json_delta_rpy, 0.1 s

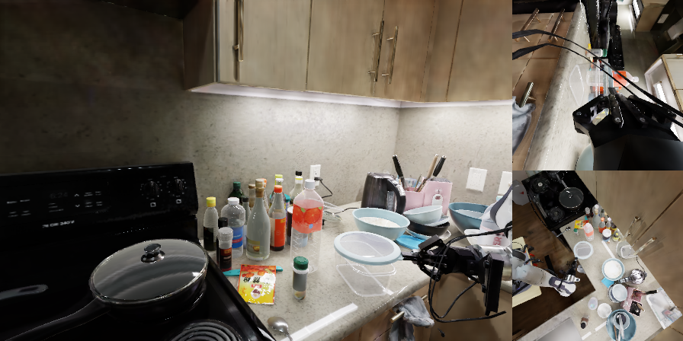R 570 -189 119, 63 77 -9, 6 7 100, 3. Camera 172 475 490, 89 -42 -20, -42 -91 2

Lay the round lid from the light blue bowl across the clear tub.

{"arm": {"position": {"x": 0.5, "y": -0.6, "z": -2.3}, "grip": 0.00}}
